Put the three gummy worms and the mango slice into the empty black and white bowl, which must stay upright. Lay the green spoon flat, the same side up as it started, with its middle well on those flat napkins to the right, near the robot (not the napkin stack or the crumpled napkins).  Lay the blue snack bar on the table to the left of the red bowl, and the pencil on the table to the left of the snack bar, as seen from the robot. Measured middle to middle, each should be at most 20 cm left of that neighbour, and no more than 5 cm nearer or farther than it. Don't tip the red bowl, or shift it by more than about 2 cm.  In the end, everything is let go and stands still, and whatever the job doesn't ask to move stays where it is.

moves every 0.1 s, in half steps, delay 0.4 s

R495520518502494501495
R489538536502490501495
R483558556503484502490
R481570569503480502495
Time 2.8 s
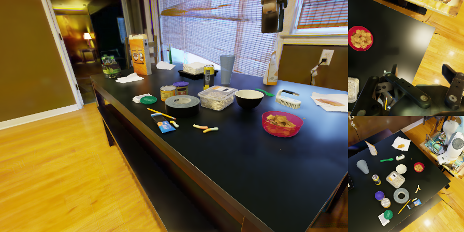C527 R542507329508599491444497417088e635397281

R481576576503478502490
R480576578502478504495
R478574577502478504489
R477572576502478504493
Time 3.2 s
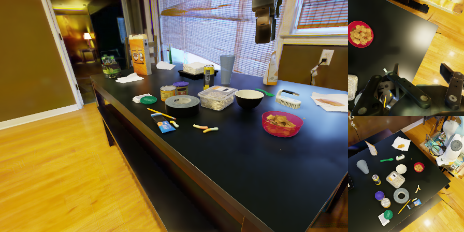C527 R541511332507600493447498415080e632397284

R474570576503478502489
R472570580503478502495
R469570580502478504491
R468570582502478504500
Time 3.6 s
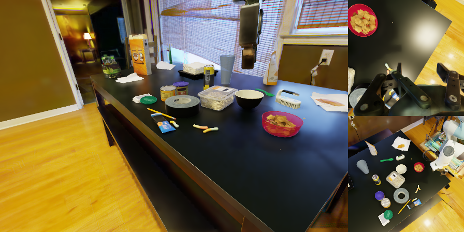C527 R539523342506600495456498410069e623396292

R468572582501480503492
R468572582502482501500
R468574582502482501492
R468574582502482504495
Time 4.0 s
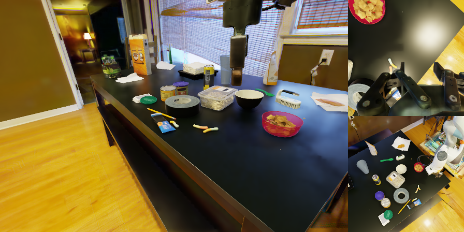C527 R536533351505600497465499406059e613397302

R476554563502486504500
R479550558502486504495
R479544553503484502495
R479542553503484502500
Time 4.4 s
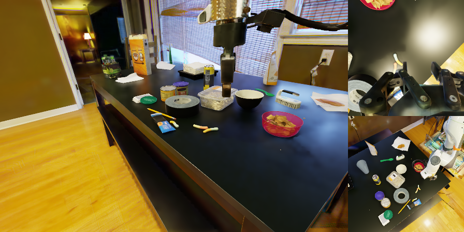C527 R533543361504600498472499404050e604401312

R483530544503488502500
R485530541502488504491
R488526537502488504491
R489524536503486502492
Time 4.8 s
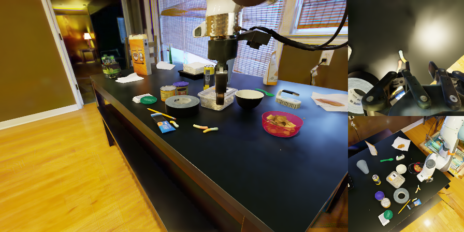C527 R531551367503600498478499402043e598405319

R489522531503488502500
R489520531503488502500
R490518529503488502500
R492518531503490502500
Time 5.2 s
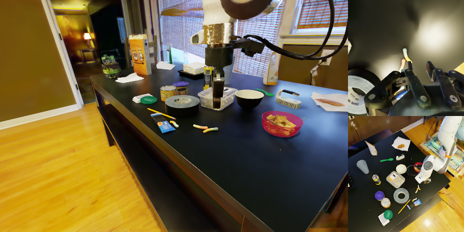C527 R530556371502600498482499402034e595408323

R492516531502490504500
R492512526503492502500
R495508523503494502500
R492504519503494502500
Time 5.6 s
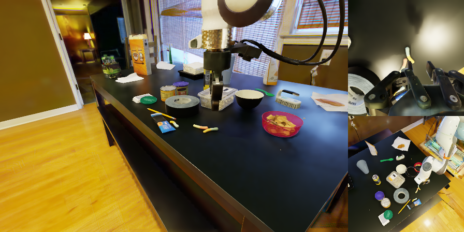C527 R529558372501600499487499401034e593409326

R493500517
R495500518
R496500517
R497500515
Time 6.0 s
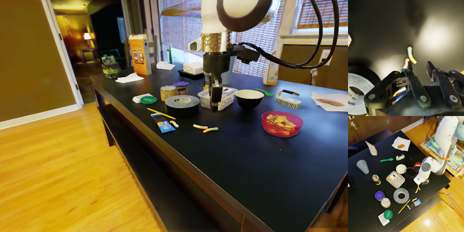C527 R528560374501600499489499401034e592411327

R498502511
R498502506
hold
hold
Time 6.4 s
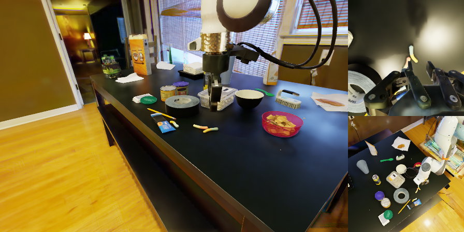C527 R528560375500600500490500400034e592411328

hold
hold
hold
R510524499498498499500
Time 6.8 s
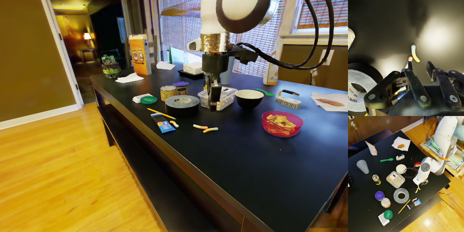C527 R528560376500600500491500400034e592411328

R521550502498494499500
R525566502498492499500
R525574502500492500500
R517566499
R511556498
R505548496
R501542498
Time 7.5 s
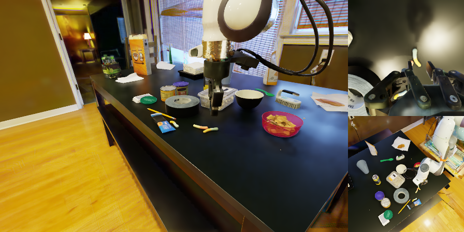C527 R530566377500600500494500400034e590414331

R498536499
R497532501
R497526501
R494520501
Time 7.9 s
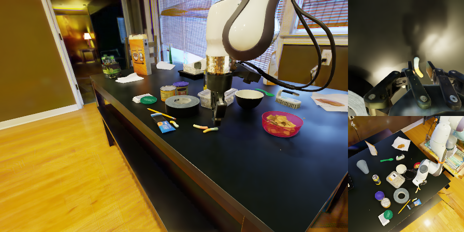C527 R532575376500600500496500400034e587418335

R496514499
R496510499
R496506499
R496502499
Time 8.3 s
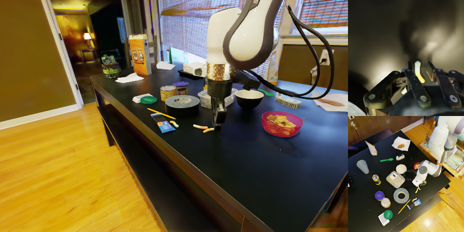C527 R532580376500600499496499400034e585421338

hold
hold
hold
hold
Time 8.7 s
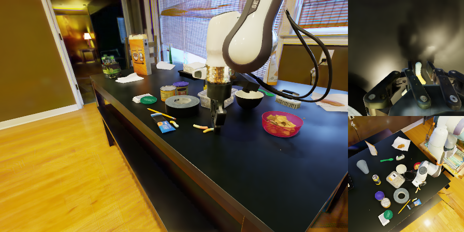C527 R532581376500600499496499400034e584423338

R499502497500502500466
R501502498500502500466
R500502500500502500469
R500500500500502500479
R498482499500502500487
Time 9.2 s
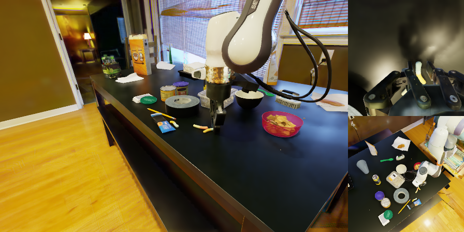C527 R532581376500600500497500400032e583423338

R498462499500502500487
R501436498500500500487
R502414497
R509424489
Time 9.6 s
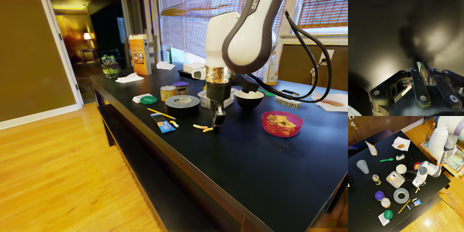C527 R532581376500600500496500400013e583423338

R515444481495500497490
R520466477493502496490
R521482475493502496490
R520486477492502497490
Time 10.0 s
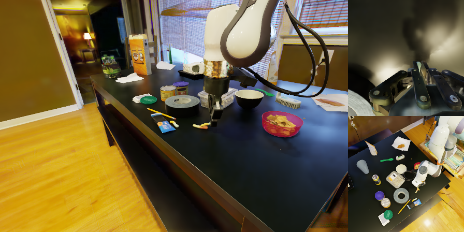C527 R530576379499600502496502400013e585420336

R519486479492502497490
R515486484
R510486492
R505490496
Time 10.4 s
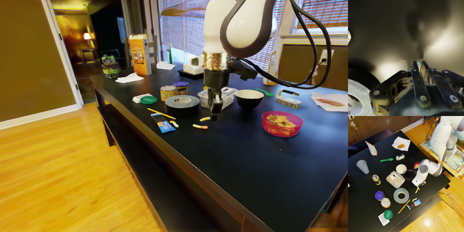C527 R530572379499600502496502400013e587417334

R501496498
hold
R499504502
R499504502
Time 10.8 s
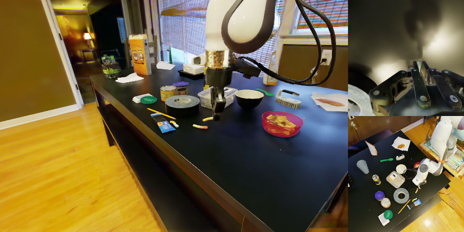C527 R532570376500600500494500400013e589416333

R498504503
R498504503
R496504502
R496504502
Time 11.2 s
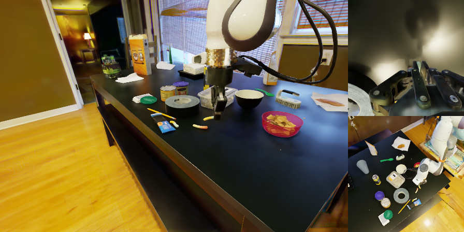C527 R532570376500600499495499400013e589415333

R497504501
R497504501
R503486507502504501490
R508470513502508501490
R527456528502512501490
R545446541501514498490
R564446552501514498490
R575452554501512498490
R581464555501510498490
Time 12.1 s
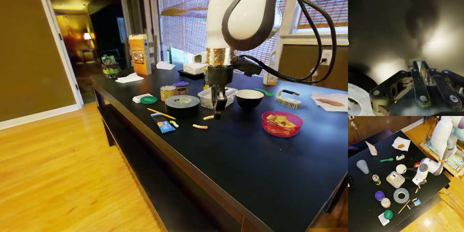C527 R532569377500600499494499400013e590415333

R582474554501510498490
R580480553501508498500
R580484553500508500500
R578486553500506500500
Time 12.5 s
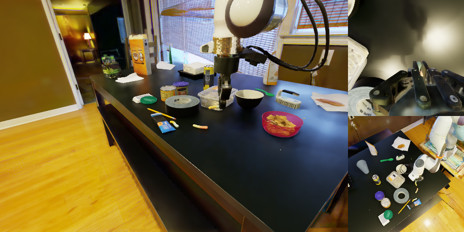C527 R540563386500600499487499401008e595412332

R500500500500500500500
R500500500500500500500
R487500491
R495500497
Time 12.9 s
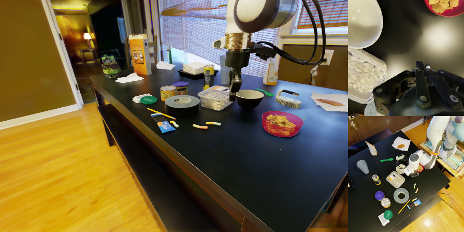C527 R551561395500600499482499402000e600411334

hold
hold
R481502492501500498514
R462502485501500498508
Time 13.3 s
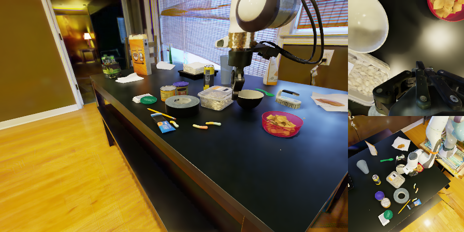C527 R552561396499600499482499402000e601411334

R442504479501498498515
R430506476501498498505
R447506487501500498507
R451506492501500498508
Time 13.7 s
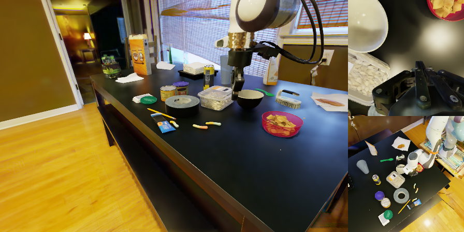C527 R552561395499600499483499402007e600411334

R456506495502500497508
R456506495502500497508
R464506496
R469506499502500497509
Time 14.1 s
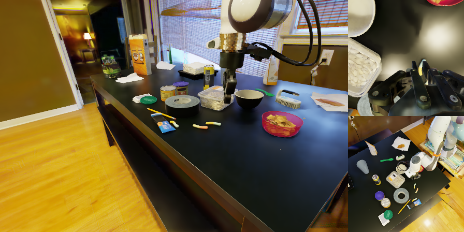C527 R543561391499600499485499401017e597411333

R474504500502500497509
R476504501502500497508
R476504501
R476504501
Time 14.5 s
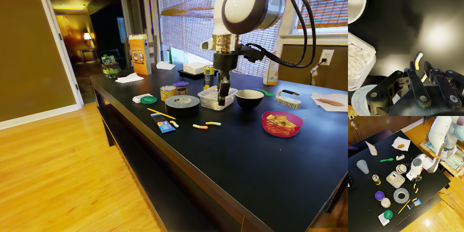C527 R538562389499600499486499401026e595412333

R476504501
R476504501
R482504502
R488504504
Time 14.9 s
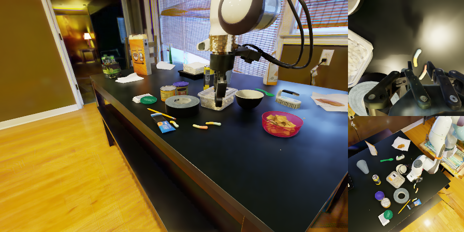C527 R535562388499600499486499401034e594413333

R491504506
R494502506
R494502506
R495502504
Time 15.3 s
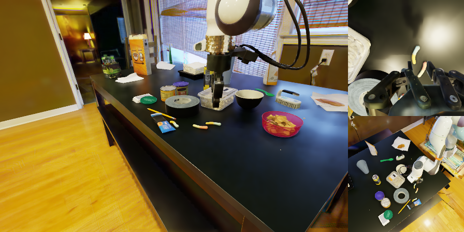C527 R533562387499600499486499401034e593413333

hold
hold
hold
hold
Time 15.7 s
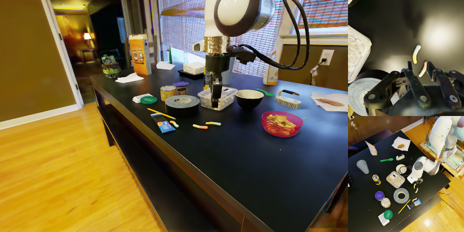C527 R532562388500600500486500401034e592414333

hold
R502520497500498500506
R503540495500496500506
R503560495500496500505
R501572498
R497576505502496504500
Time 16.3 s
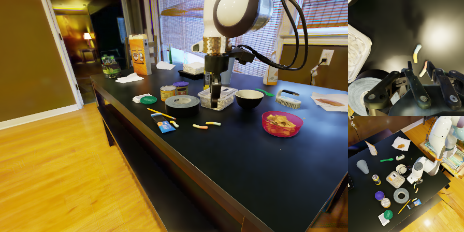C527 R532563388500600500486500401035e592415334

R496576509504498505500
R496562514505498503500
R495548516505498503500
R495532516505500503500
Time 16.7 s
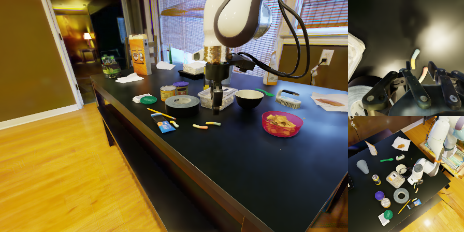C527 R533570386502600498488498401041e589418337

R493522514505500503500
R496514514507500504500
R496510514507500504500
R497506512507500504500
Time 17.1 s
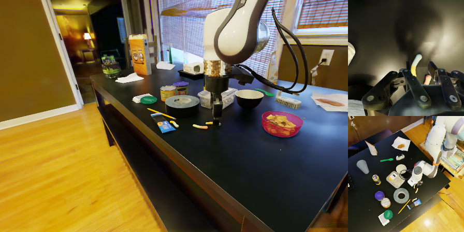C527 R533579385502600497489498401041e586423341

R497504512505500503500
R500504512505500503500
R500504512505500503500
R501504510
